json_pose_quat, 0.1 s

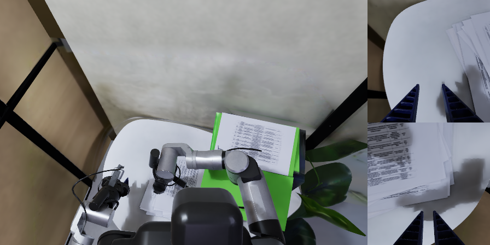R 290 138 156, -14 13 -98, -92 34 17, 16. L 344 311 159, 73 -16 -67, -34 -93 -16, 35. Camera -12 19 1306, 50 0 -87, 0 -100 -1
{"right": {"position": [0.290, 0.138, 0.156], "rotation": [0.021, 0.565, -0.819, -0.092], "gripper": 0.016}, "left": {"position": [0.344, 0.311, 0.159], "rotation": [0.000, -0.893, 0.192, -0.407], "gripper": 0.035}}

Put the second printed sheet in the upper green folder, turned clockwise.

{"right": {"position": [0.283, 0.137, 0.130], "rotation": [0.006, 0.574, -0.813, -0.100], "gripper": 0.015}, "left": {"gripper": 0.036}}
